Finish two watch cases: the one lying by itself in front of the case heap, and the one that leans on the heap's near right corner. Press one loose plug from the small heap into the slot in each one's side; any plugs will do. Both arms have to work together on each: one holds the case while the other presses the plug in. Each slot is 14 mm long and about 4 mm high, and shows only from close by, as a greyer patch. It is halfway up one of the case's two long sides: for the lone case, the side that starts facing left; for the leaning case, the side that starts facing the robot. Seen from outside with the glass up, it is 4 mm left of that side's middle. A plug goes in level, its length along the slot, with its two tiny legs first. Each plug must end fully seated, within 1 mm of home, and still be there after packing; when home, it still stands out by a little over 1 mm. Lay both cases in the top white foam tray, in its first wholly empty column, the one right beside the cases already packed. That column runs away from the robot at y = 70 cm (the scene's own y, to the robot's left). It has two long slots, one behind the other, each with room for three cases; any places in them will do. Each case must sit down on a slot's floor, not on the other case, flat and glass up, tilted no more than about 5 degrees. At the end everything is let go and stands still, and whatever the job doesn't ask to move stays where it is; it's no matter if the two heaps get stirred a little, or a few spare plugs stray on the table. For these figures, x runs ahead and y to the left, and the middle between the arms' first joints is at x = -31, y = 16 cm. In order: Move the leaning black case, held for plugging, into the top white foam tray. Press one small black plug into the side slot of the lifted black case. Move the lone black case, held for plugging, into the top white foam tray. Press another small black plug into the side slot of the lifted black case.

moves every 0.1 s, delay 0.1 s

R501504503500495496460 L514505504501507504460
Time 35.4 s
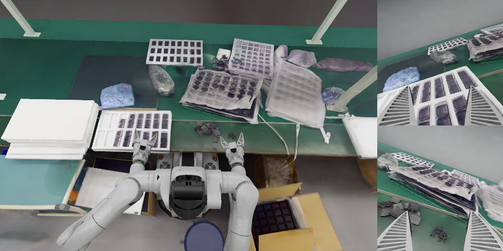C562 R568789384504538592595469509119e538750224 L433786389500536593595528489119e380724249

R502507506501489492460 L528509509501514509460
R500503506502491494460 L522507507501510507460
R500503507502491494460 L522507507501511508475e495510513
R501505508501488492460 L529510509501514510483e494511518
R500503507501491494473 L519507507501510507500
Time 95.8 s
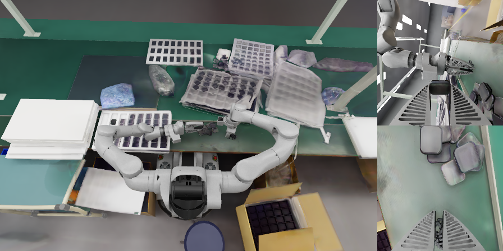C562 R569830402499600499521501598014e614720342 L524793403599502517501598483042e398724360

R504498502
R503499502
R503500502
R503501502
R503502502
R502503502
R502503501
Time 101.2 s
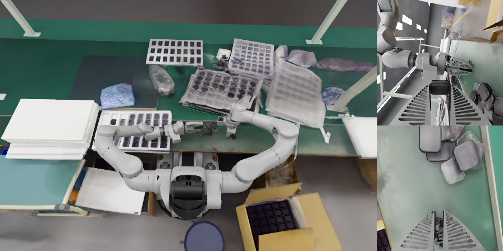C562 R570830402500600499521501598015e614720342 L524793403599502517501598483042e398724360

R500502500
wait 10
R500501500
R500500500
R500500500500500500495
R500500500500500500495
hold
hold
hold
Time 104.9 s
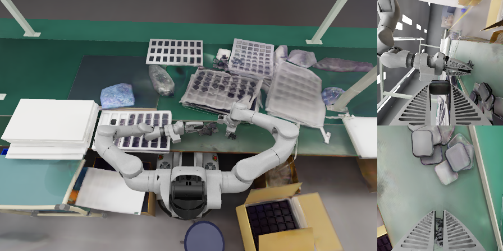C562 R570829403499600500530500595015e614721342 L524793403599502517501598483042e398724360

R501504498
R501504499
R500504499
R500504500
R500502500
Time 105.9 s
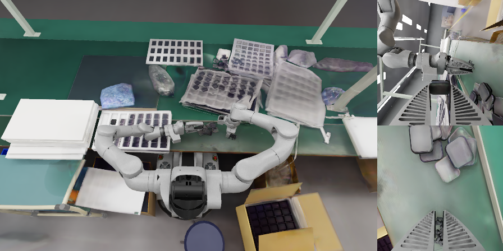C562 R570830402500600499532501595015e614721343 L524793403599502517501598483042e398724360

R500499500
R501498499
R501493499
R501493500
R501494502
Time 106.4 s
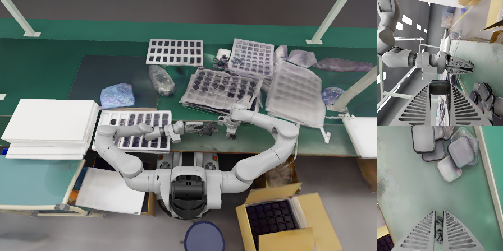C562 R570830401500600499531501595015e614721342 L524793403599502517501598483042e398724360

R501497502
R501497502
R502497502
R502497502
R501498501
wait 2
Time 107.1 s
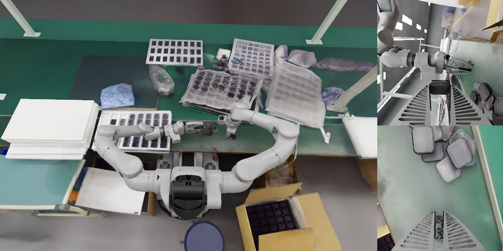C562 R570829402500600499531501595015e614720342 L524793403599502517501598483042e398724360

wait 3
R500497501
R500494500
R499498500
R499503501
R498505501
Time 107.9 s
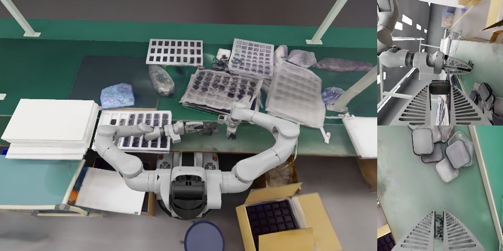C562 R570828402500600500531500595015e614719342 L524793403599502517501598483042e398724360

R498506499
R498507498
R498506498e499497502
R497506498e499496503
R498501503
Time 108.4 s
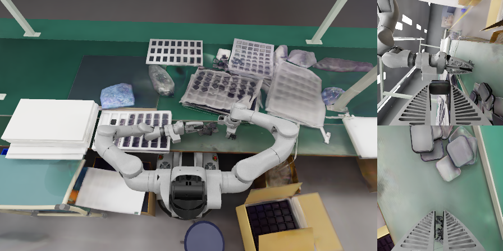C562 R570830402500600499532501595015e614720343 L524793403599502517501598483042e398724360

R498502503
R498502501
R498501500
R498501499
R498501499
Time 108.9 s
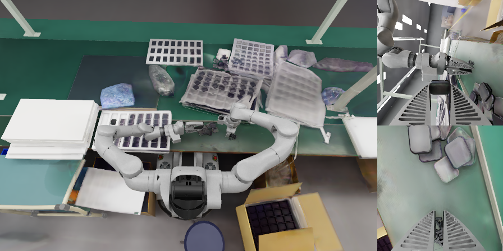C562 R570830402500600500532500595015e613719343 L524793403599502517501598483042e398724360

R498501500
R499501500
R499501499
hold
hold
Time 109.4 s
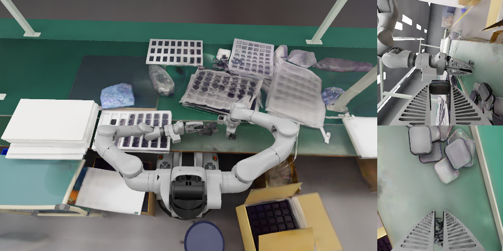C562 R570830403500600500531500595015e613719343 L524793403599502517501598483042e398724360

R500501498
R500501497
R500501498499500500494
R500501499499500500494
hold
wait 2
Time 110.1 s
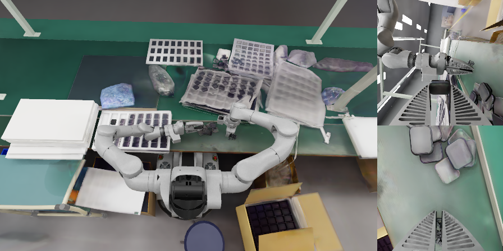C562 R570830402500600499531501595010e613719344 L524793403599502517501598483042e398724360

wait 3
R501501500
R502501500
hold
hold
R502501499e500494500
R502502499e500493501
R500500500
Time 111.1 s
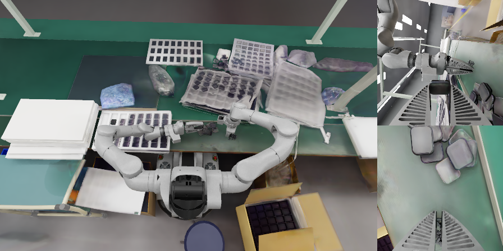C562 R570830402499600499531502595009e613719343 L524793403599502517501598483042e398724360

R500500500
hold
hold
hold
hold
R500500499500500500495
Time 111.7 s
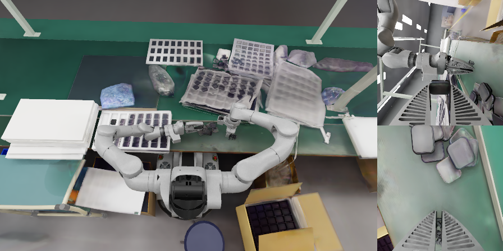C562 R570830402500600499531501595009e613719343 L524793403599502517501598483042e398724360

R500500499500500500495
R500500499499500500495
R500500500500500500495
R500500500500500500495
R500500500500500500508
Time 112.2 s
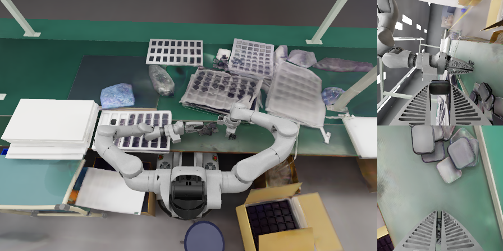C562 R570830402500600498531502595006e613719343 L524793403599502517501598483042e398724360

hold
hold
hold
R499489500500499501505
R498478501500497502500
